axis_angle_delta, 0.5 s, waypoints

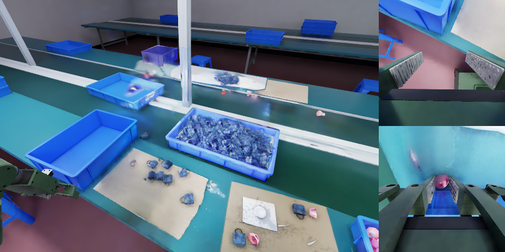R 238 -787 17, 8 19 -98, -93 37 0, 29. L 454 441 104, 33 2 -94, 1 -100 -1, 85. Base. Camera 109 2 679, 79 1 -61, 1 -100 0

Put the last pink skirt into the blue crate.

right position: -0.5 -0.8 4.8; rotation: -0.86 0.24 -0.44 0.1; gripper: 2.4
left position: 0.0 0.0 0.0
base: 0.0 0.0 0.0
